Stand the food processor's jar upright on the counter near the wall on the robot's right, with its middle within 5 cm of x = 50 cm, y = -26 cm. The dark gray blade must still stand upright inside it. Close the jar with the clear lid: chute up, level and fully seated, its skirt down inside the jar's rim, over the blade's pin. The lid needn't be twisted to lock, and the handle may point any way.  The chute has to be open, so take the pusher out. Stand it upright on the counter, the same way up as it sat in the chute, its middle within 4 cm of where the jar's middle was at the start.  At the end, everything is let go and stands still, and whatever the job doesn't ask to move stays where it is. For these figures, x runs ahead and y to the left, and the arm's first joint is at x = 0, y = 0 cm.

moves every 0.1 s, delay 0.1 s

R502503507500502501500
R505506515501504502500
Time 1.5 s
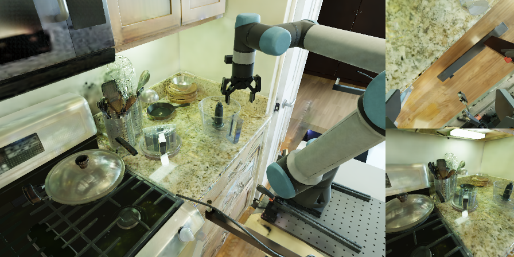C536 R542614450501600495599500516085

R510512530502508503490
R514519544502511505490
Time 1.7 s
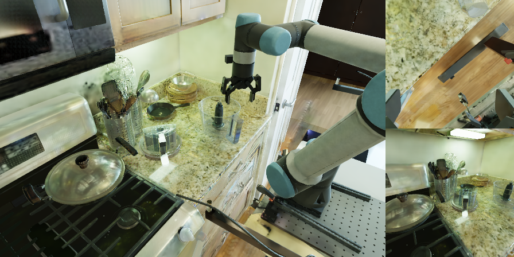C536 R543614452500600496599500515085

R519525559503516507480
R523531571503519508480
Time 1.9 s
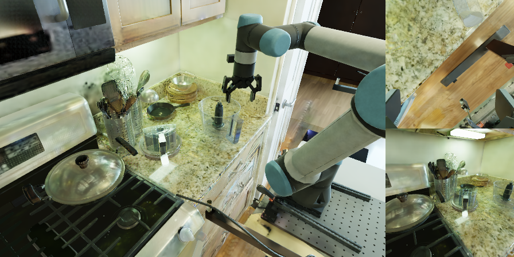C536 R544615457498600497599502511081

R526534580503521510479
R528536585503522510481
